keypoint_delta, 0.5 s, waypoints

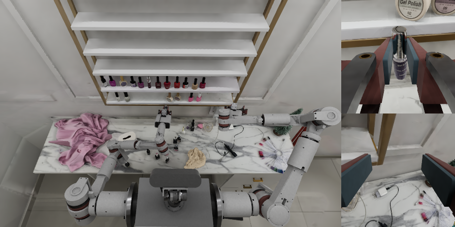R 398 893 640, 49 49 72, 87 -30 -39, 59. L -23 973 681, 9 44 89, 100 0 -10, 15. Camera 1359, 1 83 55, 100 -1 0

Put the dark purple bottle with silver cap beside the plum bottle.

R500500500496501502504499498 L430416501464498505495498498
